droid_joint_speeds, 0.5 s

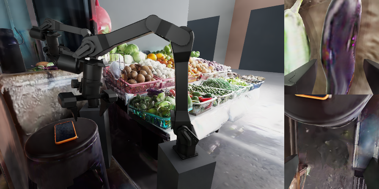R joints 62 95 77 -60 0 40, -191 -21 115, -12 18 -98, 99 -10 -14, 86. L joints 172 75 87 -88 20 124, -104 527 250, 11 40 -91, 8 -92 -39, 49. Camera -388 -464 343, 70 64 -32, 67 -74 -1

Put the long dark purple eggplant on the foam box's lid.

[0.00, 0.00, 0.00, 0.00, 0.00, 0.00, 0.00, -0.20, -0.24, 0.21, 0.07, -0.09, -0.11, 0.42]
